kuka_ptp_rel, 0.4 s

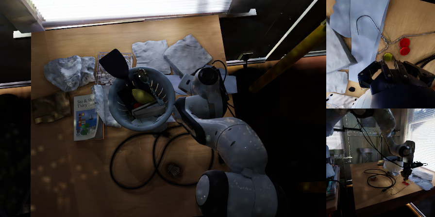R joints -33 56 20 -92 -27 143 -95, 650 -160 12, 0 2 -100, -99 -13 0, 31. Camera 343 34 1265, 24 -4 -97, -16 -99 0

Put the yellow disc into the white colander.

PTP_REL {A1 -2.62, A2 -8.23, A3 3.12, A4 -4.23, A5 1.90, A6 -4.38, A7 -0.97}
GRIP(0.0)
